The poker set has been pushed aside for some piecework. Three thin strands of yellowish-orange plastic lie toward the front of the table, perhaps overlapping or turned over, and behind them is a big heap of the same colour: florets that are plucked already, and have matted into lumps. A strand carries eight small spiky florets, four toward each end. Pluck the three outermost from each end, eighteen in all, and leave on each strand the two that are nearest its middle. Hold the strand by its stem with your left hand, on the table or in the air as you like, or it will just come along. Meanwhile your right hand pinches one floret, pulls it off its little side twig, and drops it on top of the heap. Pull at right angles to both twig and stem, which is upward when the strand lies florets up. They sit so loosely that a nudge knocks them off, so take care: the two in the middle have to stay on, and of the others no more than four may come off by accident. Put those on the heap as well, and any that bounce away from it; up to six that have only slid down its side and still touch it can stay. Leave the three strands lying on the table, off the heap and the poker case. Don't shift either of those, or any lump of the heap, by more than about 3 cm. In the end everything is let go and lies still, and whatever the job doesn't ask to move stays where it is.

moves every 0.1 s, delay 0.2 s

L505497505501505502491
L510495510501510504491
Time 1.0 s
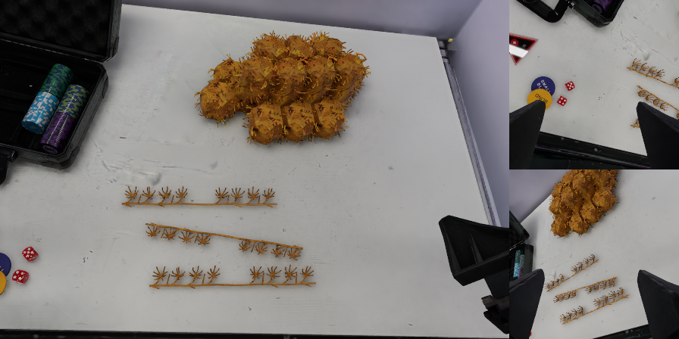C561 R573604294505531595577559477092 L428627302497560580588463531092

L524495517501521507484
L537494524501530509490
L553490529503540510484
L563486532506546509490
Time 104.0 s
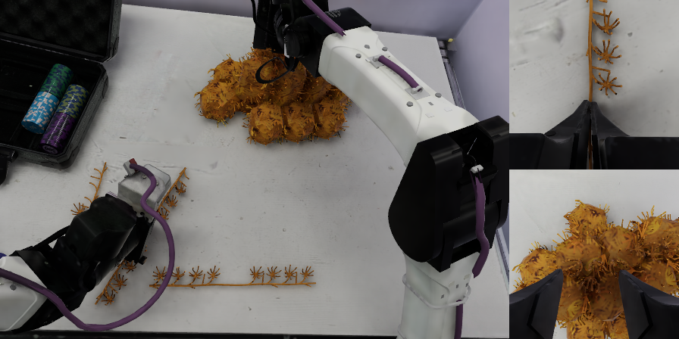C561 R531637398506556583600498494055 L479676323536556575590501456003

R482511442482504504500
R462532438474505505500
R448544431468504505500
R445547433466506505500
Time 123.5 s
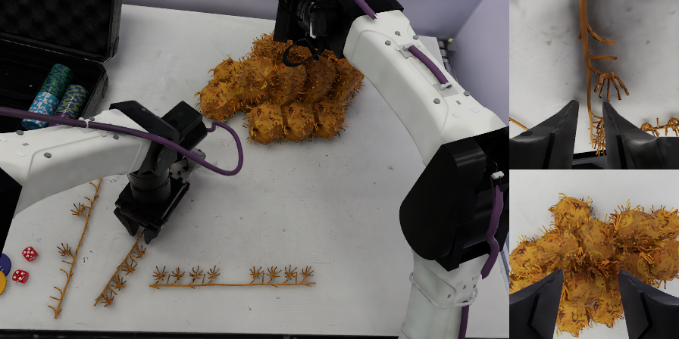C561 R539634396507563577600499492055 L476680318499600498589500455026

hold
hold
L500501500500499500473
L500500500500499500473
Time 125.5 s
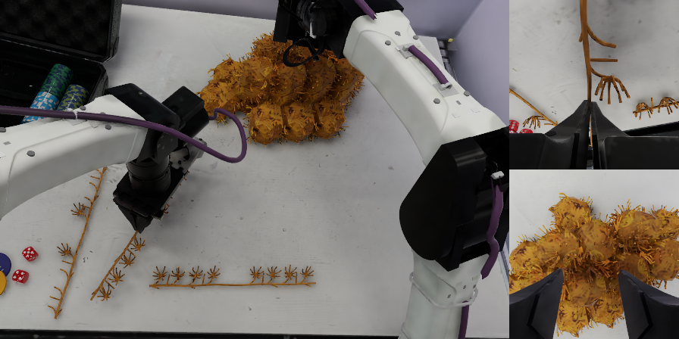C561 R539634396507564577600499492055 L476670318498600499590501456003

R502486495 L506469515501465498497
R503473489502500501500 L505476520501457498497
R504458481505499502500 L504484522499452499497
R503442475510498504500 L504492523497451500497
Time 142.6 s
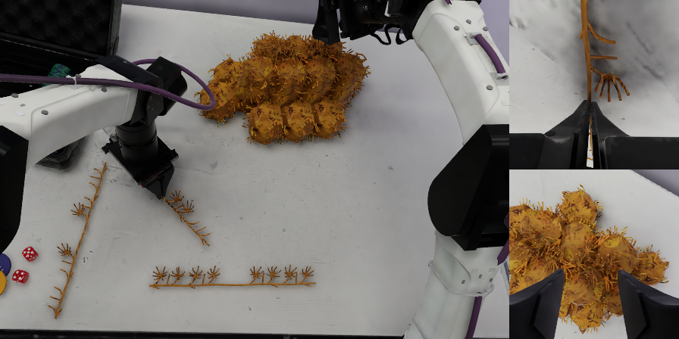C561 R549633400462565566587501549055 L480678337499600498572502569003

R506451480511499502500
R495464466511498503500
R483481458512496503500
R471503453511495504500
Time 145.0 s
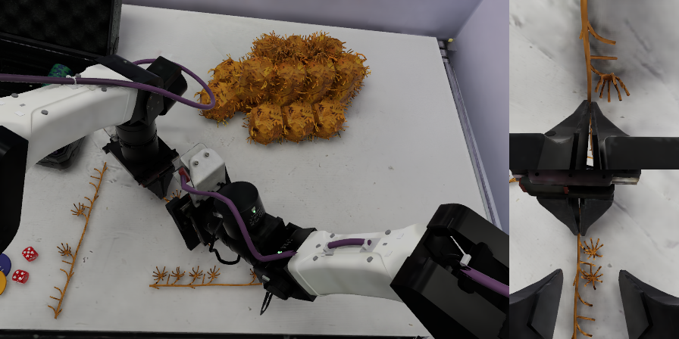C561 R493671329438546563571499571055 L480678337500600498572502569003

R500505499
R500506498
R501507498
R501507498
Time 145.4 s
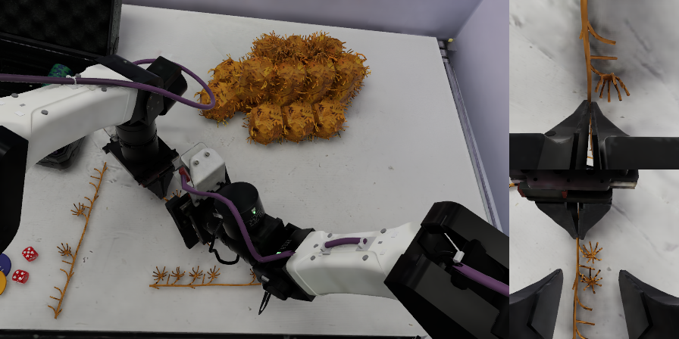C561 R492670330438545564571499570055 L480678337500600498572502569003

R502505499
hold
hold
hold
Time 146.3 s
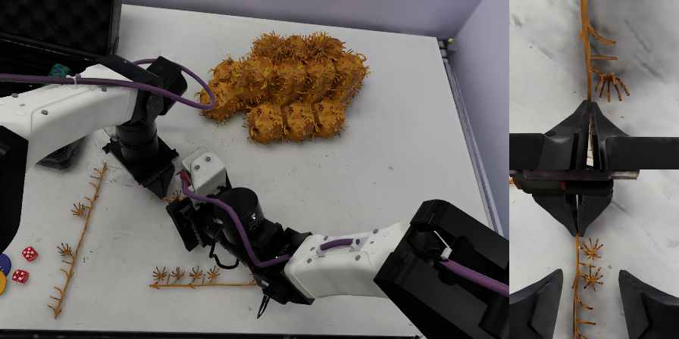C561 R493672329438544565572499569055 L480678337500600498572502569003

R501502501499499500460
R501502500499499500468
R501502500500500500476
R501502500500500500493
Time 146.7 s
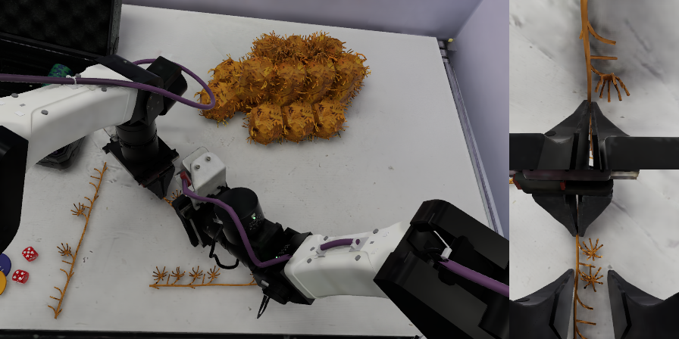C561 R493672329438544565572499569017 L480678336500600498572502569003

R501502501500500500493
R501502501499499499493
R501500500
R501498500
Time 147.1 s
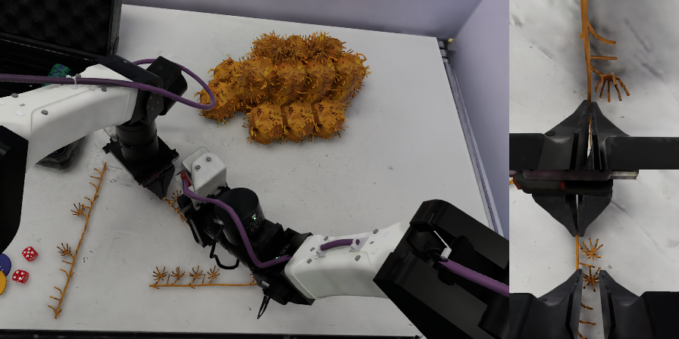C561 R493672329438544565572499569017 L480678336500600498572502569003

R501494499
R502490498
R504484495498499497490
R506479492497499497490
R511466494497498496490 L498501501
R515454498497498497490 L495502503502500502497
R530439512497499498490 L491503506503499504497
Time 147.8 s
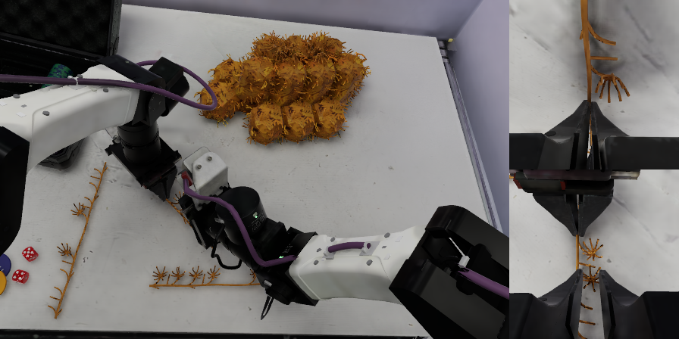C561 R495670327439548563572499570017 L483677334503600495573501568003

R544430524498500499490 L488505509504499505497
R559435539497502497490 L495497504
R566446544496502495490 L502489499500500498497
R565457549494502493490 L505484495499501497497
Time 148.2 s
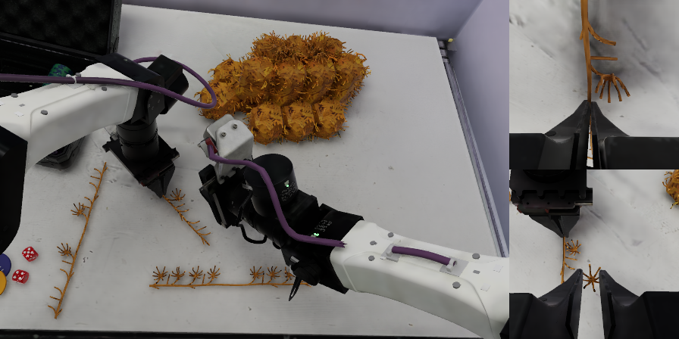C561 R506650336441546566575501566017 L479678338498600500572502569003

R564461552494501493490 L505479494498501497497
R558464558494501494490 L506470496498501497497
R554471564494501494490 L508461499499501496497
R549481567492501494490 L513465512500501496497
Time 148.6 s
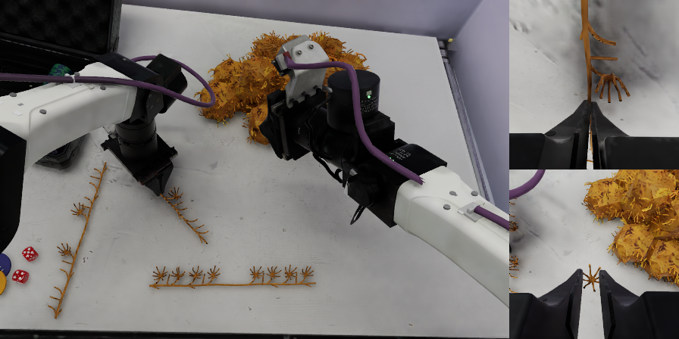C561 R528634357450549571582500557017 L479677338497600500572502569003

R547486568491501494490 L516474521500501496497
R543491567491501494490 L516497526498501497497
R541495566492502495490 L514523524494501499497
R534507554491502495490 L507532507491501500497
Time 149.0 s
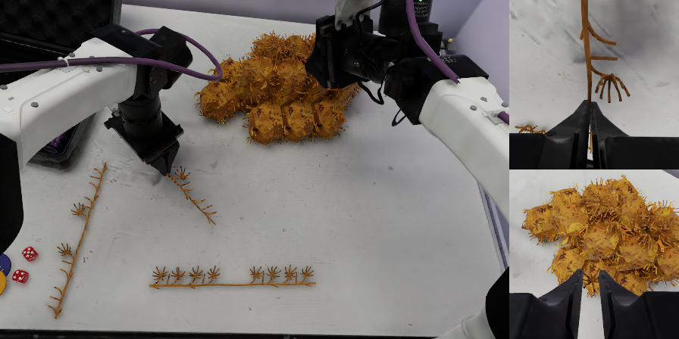C561 R544628383457554572586500551017 L483667347501600507572495569003

R529516545491502496490 L504527496492502500497
R519520525491500497490 L502511488494502499497
R513517512493499497490 L504502489496502498497
R507508500495499498490 L504502490496502498497
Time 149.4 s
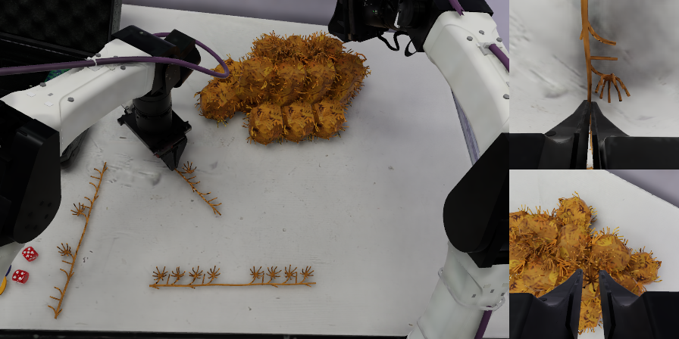C561 R553633402463560571589500546017 L484678351497600501571501570003

R504496497 L505500492497502497497
R503490498 L505497492497502497519
R503489499 L505495492497502497519
R503490499 L506491493498502497517
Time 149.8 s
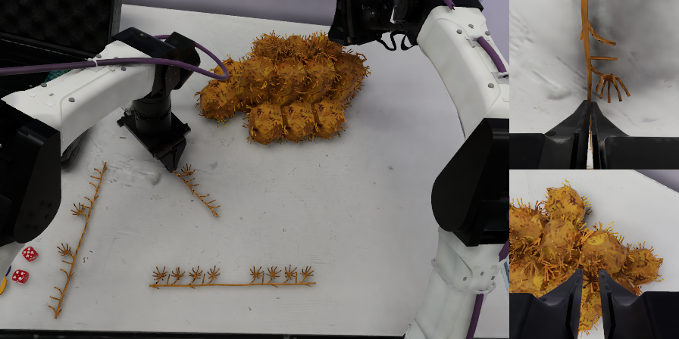C561 R554637402464564568589502546017 L483678350497600500572502570004

R503490499 L507488494499502496500
R503491499 L506485494498502497500
R503495499 L506482493498502497500
R502499499 L505479492497502497500
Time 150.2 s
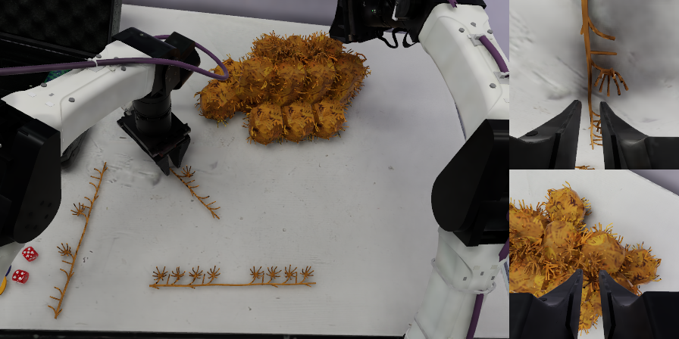C561 R555635403464564568589501546017 L483678350497600500572502570021

L505478491497502497500
L506471494499504496500
R498498500 L508465498502506495500
R498498500 L514452503510514492500
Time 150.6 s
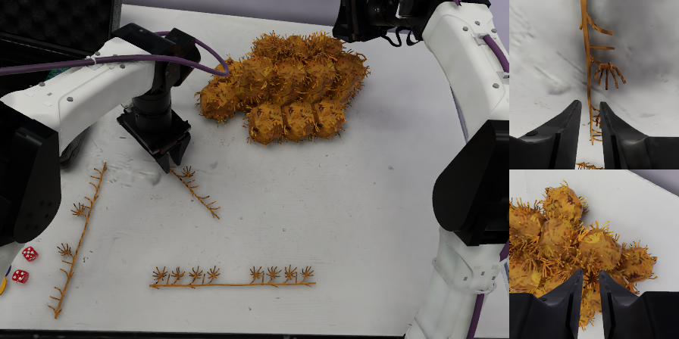C561 R556635402464564568589501546017 L483676350497600500572502569021

R499499500 L520442507517522489500
L530441494524534487500
L539446482528543486500
L548463466530551486500
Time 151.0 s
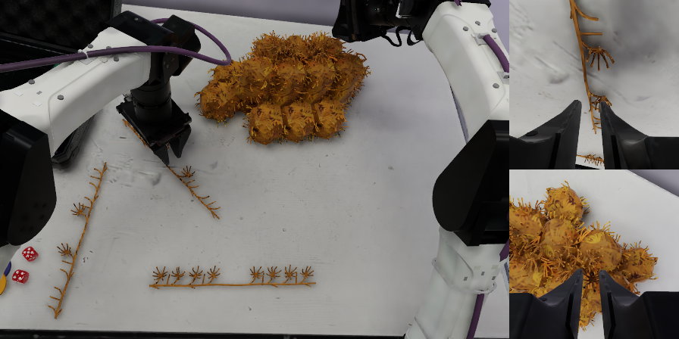C561 R555635402464564567588501547017 L484667352502600510580493560021

L557475463532555486500
L559485462532557485500
L559487462532557484500
L559484462533558482505
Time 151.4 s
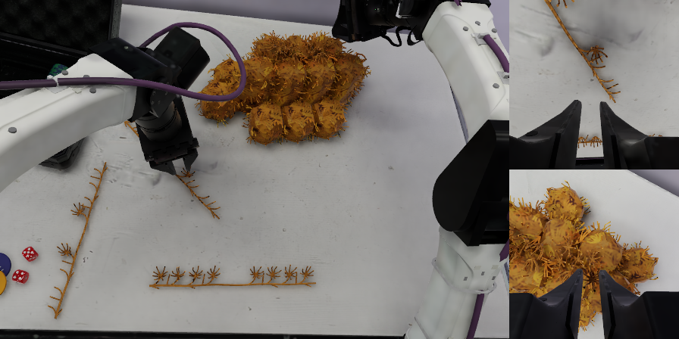C561 R555635402463564567588501547017 L492662338516595527597479515021

L559481459533558481505
L559478457534559480505
L559477455534560480500
L557477453534560480500
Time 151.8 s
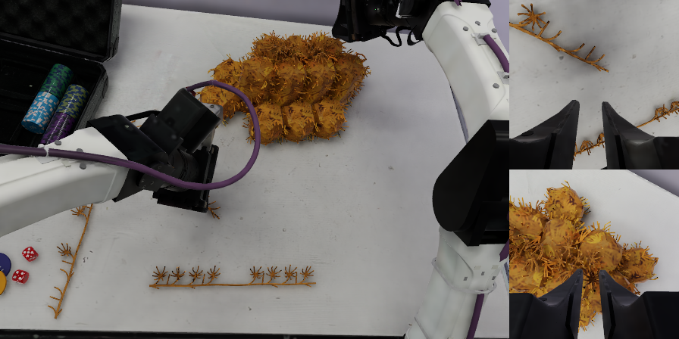C561 R555635402463564567588501547017 L500665325536587534591474468025

L555478450533561479500
L551480450532559479500
L547481450531558479500
L539488457526550481500
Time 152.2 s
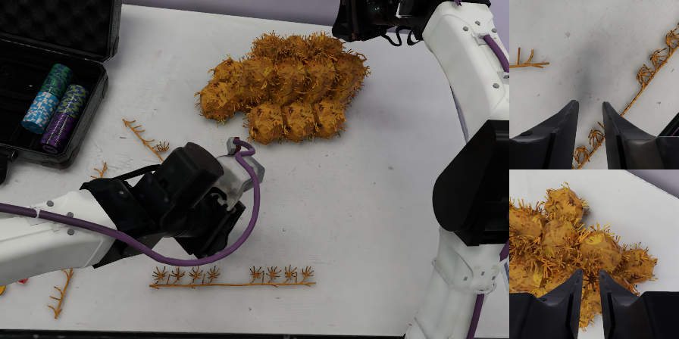C561 R555635402463564568588501547017 L510667310563573526555482418026

L532494463521543483500
R500500499500500500539 L525497473515533485500
R500498499500500500539 L520501479510525488500
R500498500500500500533 L517500482505519491500
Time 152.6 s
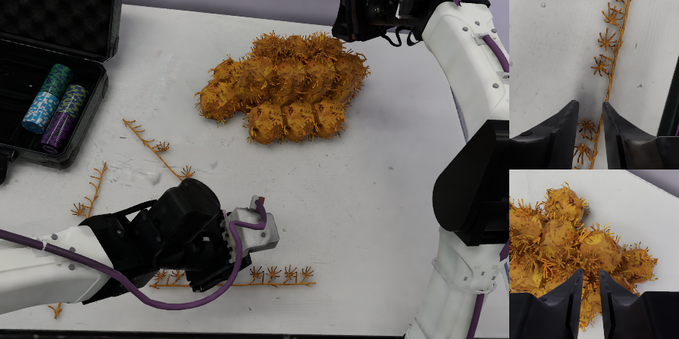C561 R555635402463564568588501547021 L515669301576563513521496402026

R500497500 L515496484503515492500
R500497500 L514491485501512492500
R500497500 L514490485501511492500
R500497500 L513491485500510493500
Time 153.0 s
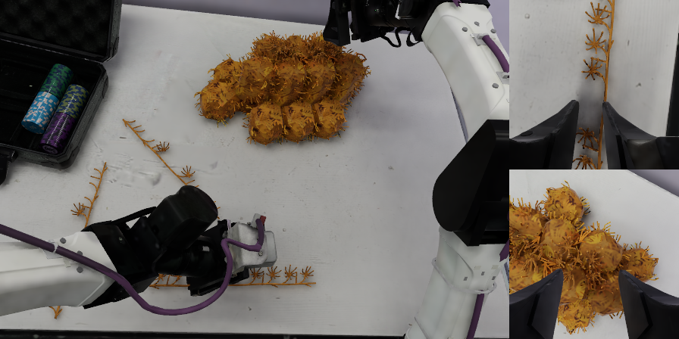C561 R555635402463564567588501547055 L516672301578562510513500401026

R500497500 L512492485499510493500
R500497500 L510493485499509494500
R500497500 L508495487498507496500
R500497500 L505497490498505497500
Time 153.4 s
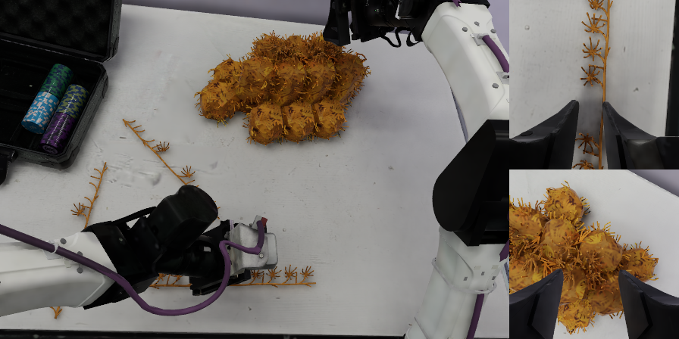C561 R555635402463564567588501547055 L518670299581558507508501400026

R500497500 L502498495
R500497500
hold
L498502501
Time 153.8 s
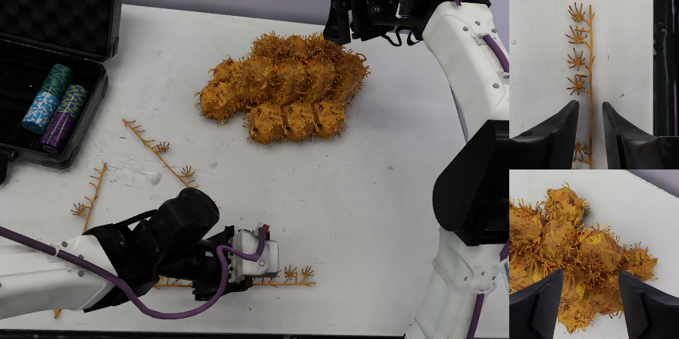C561 R555634402463564568588501547055 L520669297583555502503499400026

L498502502
L498501502
L499501502
hold
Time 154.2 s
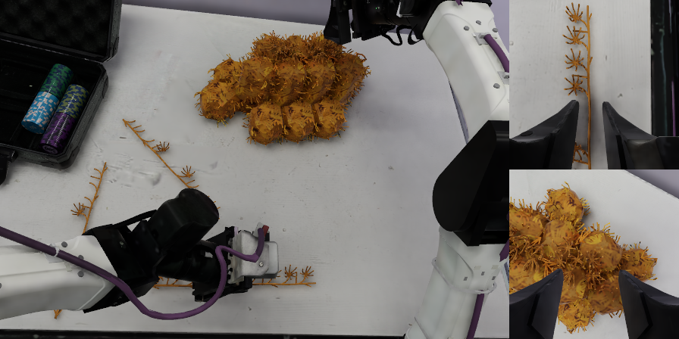C561 R555634402463564568588501547055 L520669296583556502503499400026

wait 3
L501501503501498500500
L503501505
L502507504
L502513504
L501514503
L501515502
L501511502
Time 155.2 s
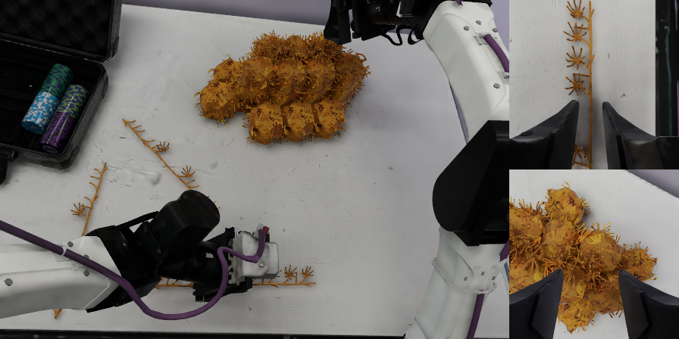C561 R555634402463564568588501547055 L520673297582557502504499400026

L502507503
L502505503501499499500
L502504503
L502502503
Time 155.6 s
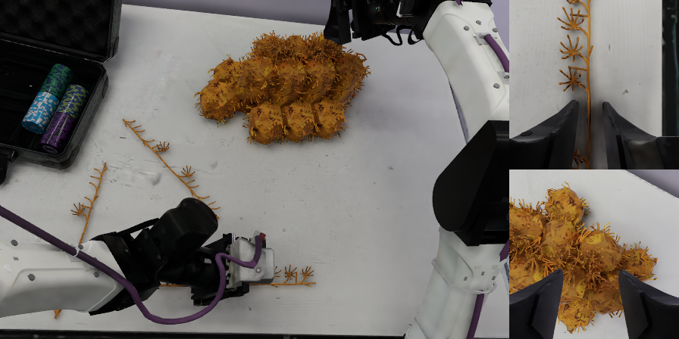C561 R555634402463564568588501547055 L519677297582557502504499400026

L501501502
L500501502
hold
hold
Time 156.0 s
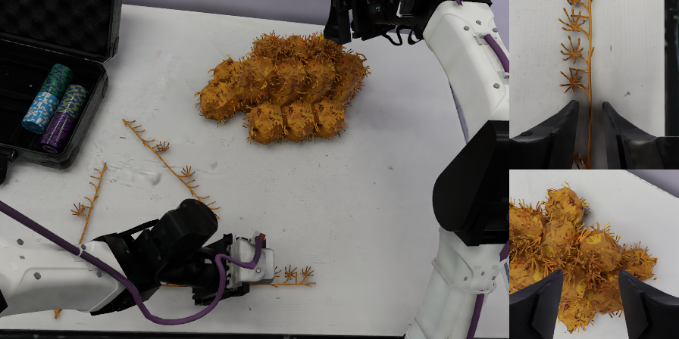C561 R555634402463564568588501547055 L520677297583556503504499400026

hold
L500501501500499500474
L500500501500499500474
L500500500500499501482
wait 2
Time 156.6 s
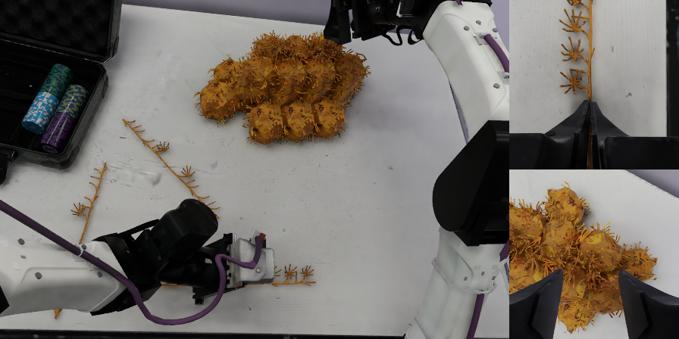C561 R555634402463564568588501547055 L520677297583556503504500400003

hold
L500494501
L502488501500499500497
L501484500
L500480500
R500487495501500500500 L500474503499497501497
R501473489503499500500 L500469507500494500497
R507468477501504500500 L504462517501484498497
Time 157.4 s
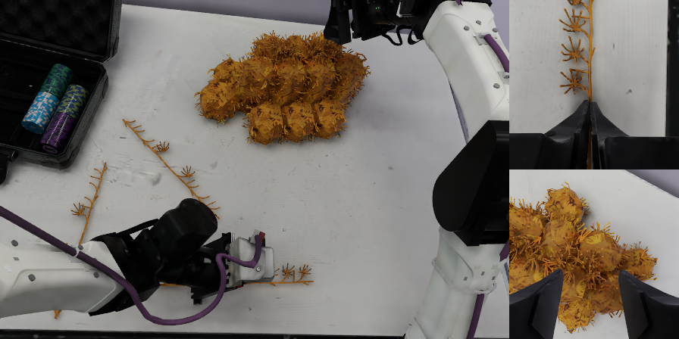C561 R555634402463564568588501547055 L519677297581558504506499400003

R513464465500509500500 L507457526502474496497
R503484447491518500500 L509465535502462496497
R491513435481527499500 L509473541502453496497
R475536429473533499500 L506481545502446496497
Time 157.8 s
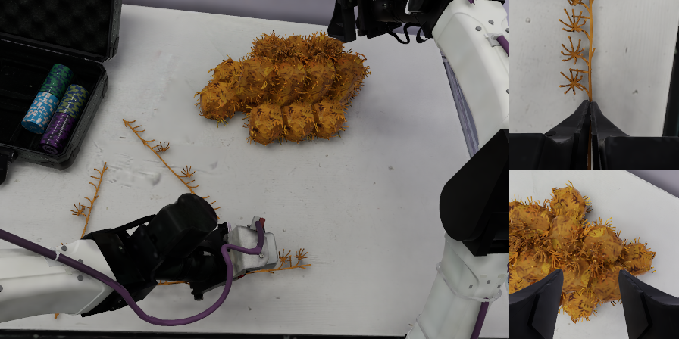C561 R556628397465563569589501545055 L518671301579559517521500402003

R461549427468535499500 L503485547502442495497
R459553427469536499500 L503491543502444495497
R466550428471538498500 L502495537502448495497
R473554431474538497500 L501503526503459496497
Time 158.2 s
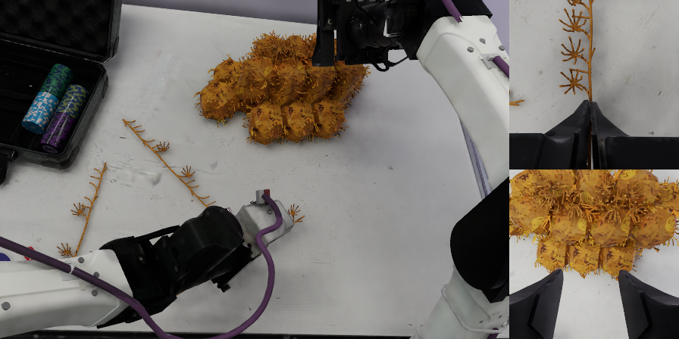C561 R546633378479577560597508523055 L520668310564559550561501421003

R475556434477536496500 L501510518503469497497
R480563440479531495500 L498513511502480498497
R484568446480527494500 L498513508502488499497
R493564461484522493500 L500505507502493498497
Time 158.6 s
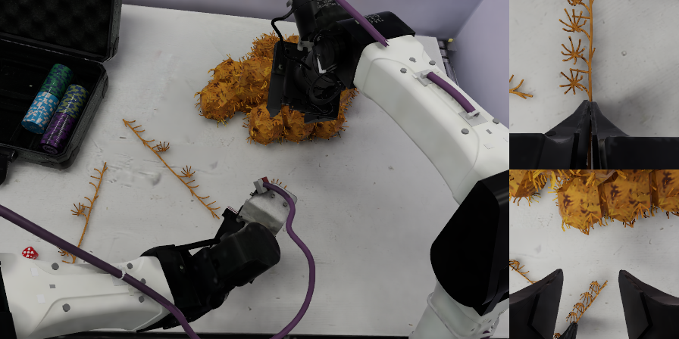C561 R532648359494590543599510494055 L521672316541557571586502448003

R499561474486518492500 L503500506502496498497
R504551481490513492500 L505497505502497497497
R506540485494509493500 L505496504502498498497
R507530486497505494500 L505496504502499498497
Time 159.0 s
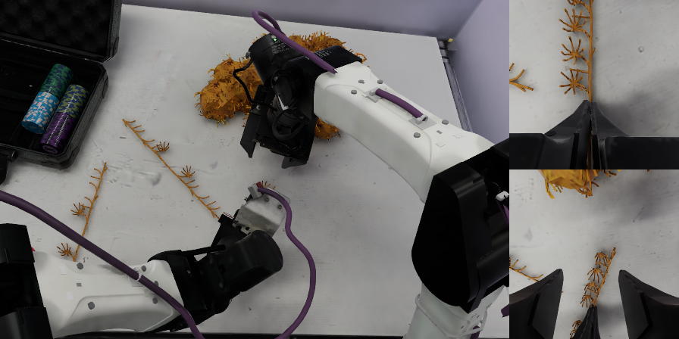C561 R527664348502596527596505474055 L520676317536558573589503454003

R507524488497503494500 L504495503
R507519490498502494500 L504495503
R506515492498502494500 L504495503
R507514491498502493500 L504495503
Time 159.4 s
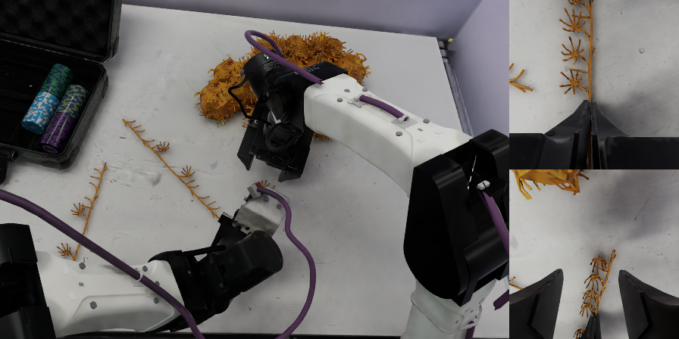C561 R527669347503597526596505471055 L520677317536558573589502455003

R508514490497502493500 L504495503
R508514490497501493500 L504495503
R509514490497501493500 L504495502
R508513491497501494500 L504495502
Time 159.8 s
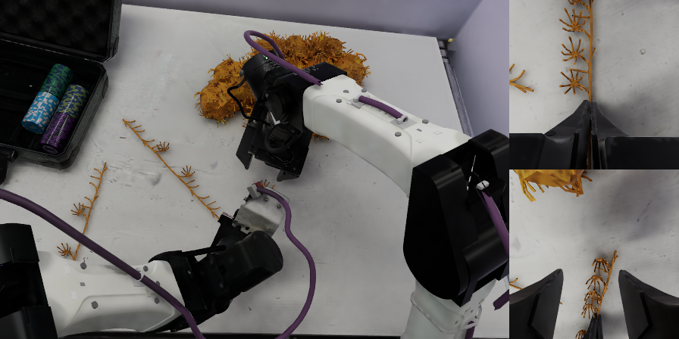C561 R527669347504596527595504470055 L520677317535557574589503455003

R506511493497501495500 L504496501
R504506496498501497500 L502498501
R503502497
R502499498
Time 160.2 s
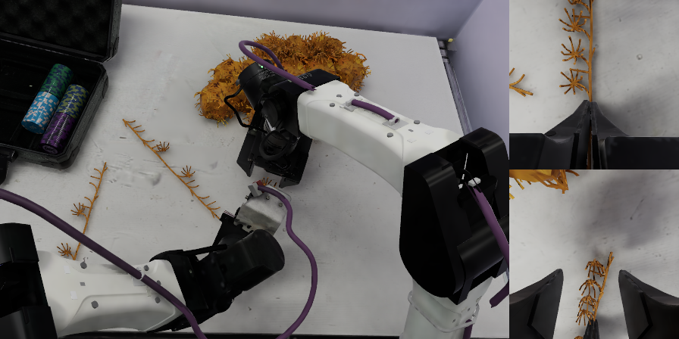C561 R528673345509597525595499470055 L521675318536556575590502456003

R501498498
R500498498
R500498499
R499498500
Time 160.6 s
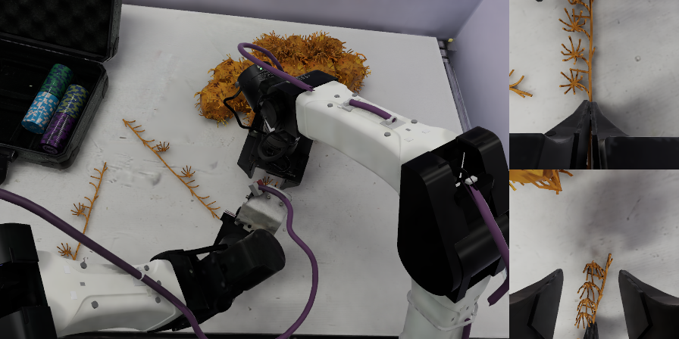C561 R529673344510597524595498469055 L521675318536556575590501456003

R499498500
R499498501
R499498501
R499498501
R499498501
R499501503
R499504504501500501500
R500507504
R500509503
R500509503
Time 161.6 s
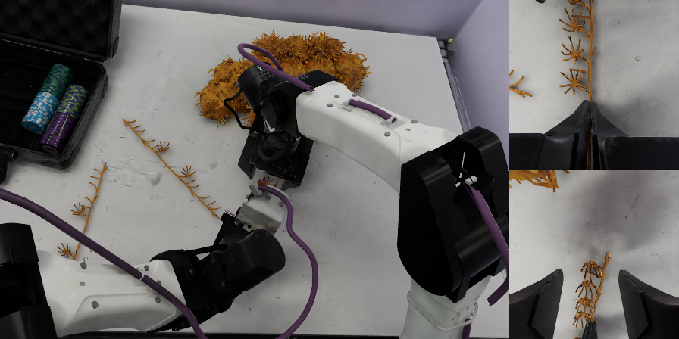C561 R529673344510597524595498469055 L521675318536556575590501456004

R500508502
R500506503501500501485
R500506503500500501485
R500505502500500501489
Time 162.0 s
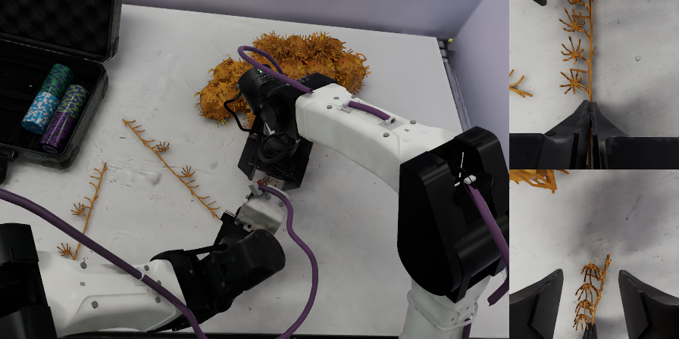C561 R529674344510597524595498469052 L521675318536556575590501456004

R500505503
R500505503
R500504501
R500504500499499500469
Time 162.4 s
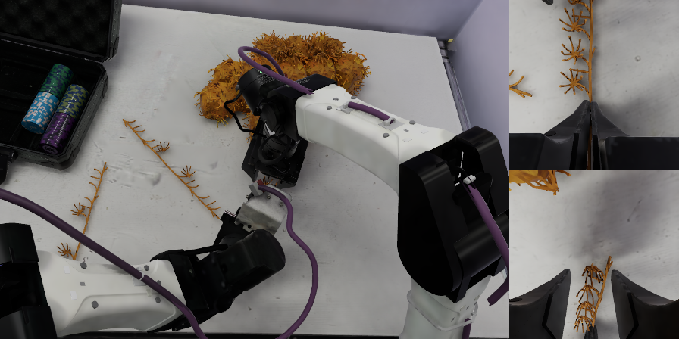C561 R529674345509596525595499469041 L521675318536556575590501456004

R500503499499499500469
R500502499499499500478
R500500500500499500493
R500500500500499500493
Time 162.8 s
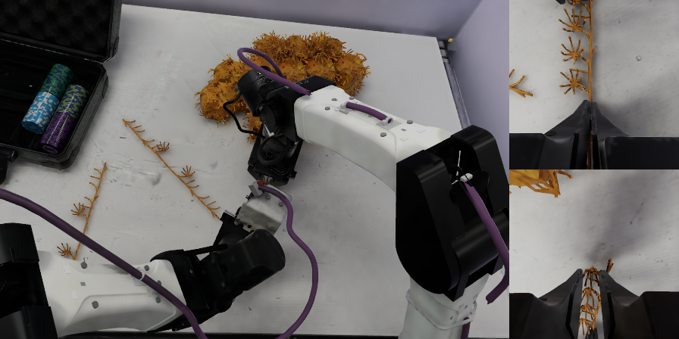C561 R529675345509597524595499469017 L521675318536556575590502456003

R500500500500500500493
R500498499
R500495499
R500492499
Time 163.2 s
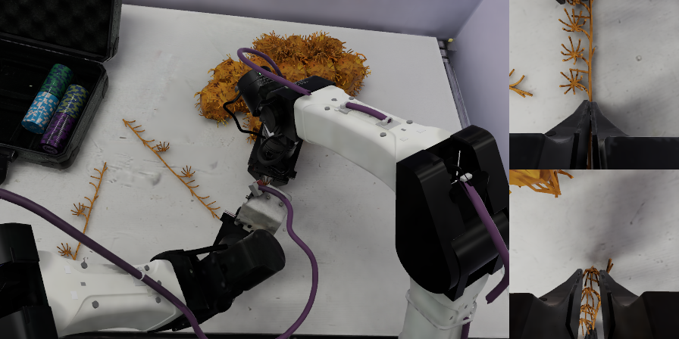C561 R529675345509597524595499470017 L521675318536556575590502456003

R501489499
R501484499499500500490
R502479500
R502471503
R503465505501499499490
R502453509504497499490 L498502498
R501444513507496499490 L497504497
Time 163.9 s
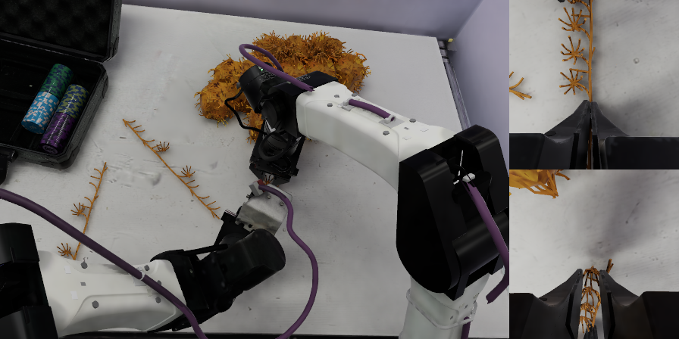C561 R529673345510597523595498470017 L521675318537555575590501456003

R500427527513494499490 L496506497498500503497
R501412540519493499490 L495510495497500504497
R502407558526491498490 L494512495496500505497
R509413563528491496490 L496507498498499503497
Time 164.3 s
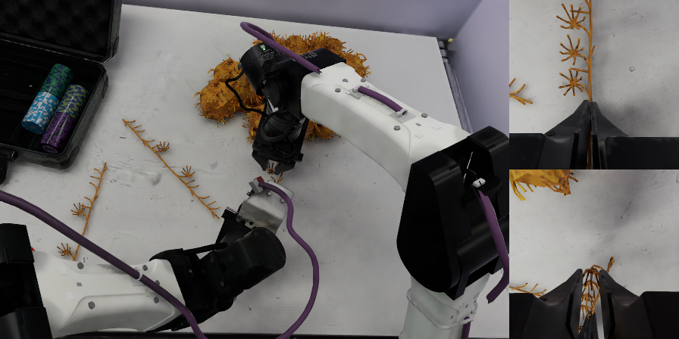C561 R528660351508595529597500475017 L522674318538554575589500455003

R515429567527491493490 L498503500
R516444572527491491490 L501499501
R514462575526491491490 L503496502
R512471577527492491490 L503495502501499497497
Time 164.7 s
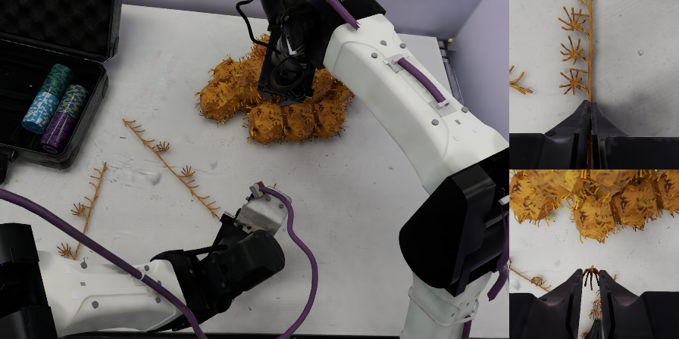C561 R528637371503584554599506485017 L520677317535558574589503455003

R510477567526493493490 L503495502501499497497
R509476559526495495490 L503496502
R507481541521496497490 L503496502
R506492527515498497490 L503496502
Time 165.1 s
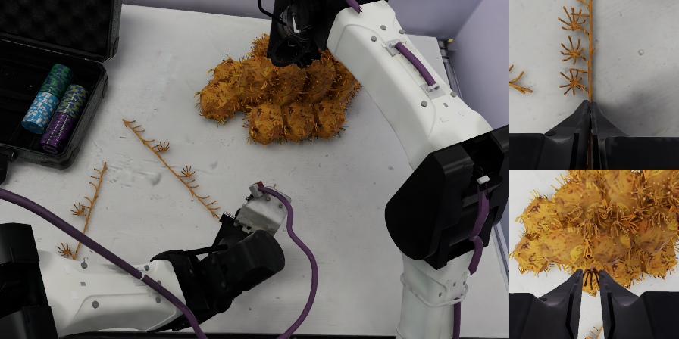C561 R531637387503575566600501493017 L520677317535558574589503455003

R506492514510500497539 L503496502
R505483509508501499539 L503496502
R505463505510502500534 L502496502
R507450500511502502500 L502497502
